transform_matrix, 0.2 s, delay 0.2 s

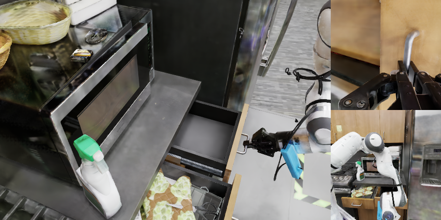R 448 -172 -96, 76 37 -53, 48 24 85, 11. Camera 187 468 694, 54 -47 -70, -66 -75 0
matrix: -0.445 0.476 0.758 0.448 0.895 0.241 0.374 -0.172 -0.004 0.846 -0.534 -0.096; gripper: 0.011

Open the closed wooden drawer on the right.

matrix: -0.445 0.477 0.758 0.448 0.896 0.241 0.374 -0.172 -0.004 0.845 -0.534 -0.096; gripper: 0.026
